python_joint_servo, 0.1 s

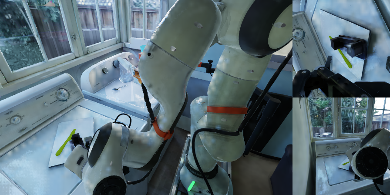R joints 27 -7 18 -154 -79 127 59, 413 184 120, 70 -43 -57, -39 44 -81, 88. Camera 43 437 647, 35 -76 -55, -91 -42 0
arm.servo_j([0.474, -0.116, 0.315, -2.683, -1.375, 2.225, 1.034])
arm.gripper.move(0.088)

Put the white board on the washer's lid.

arm.servo_j([0.502, -0.253, 0.320, -2.748, -1.297, 2.224, 0.949])
